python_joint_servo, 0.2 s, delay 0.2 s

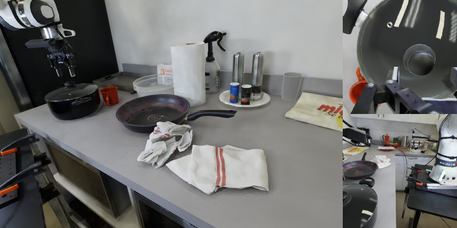R joints 28 18 16 -123 -9 139 17, 404 399 190, -1 0 -100, -55 83 0, 75. Camera 265 -664 398, 50 75 -44, 80 -59 -9
arm.servo_j([0.492, 0.307, 0.284, -2.148, -0.153, 2.431, 0.303])
arm.gripper.move(0.075)

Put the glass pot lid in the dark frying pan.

arm.servo_j([0.498, 0.366, 0.278, -2.148, -0.186, 2.487, 0.326])
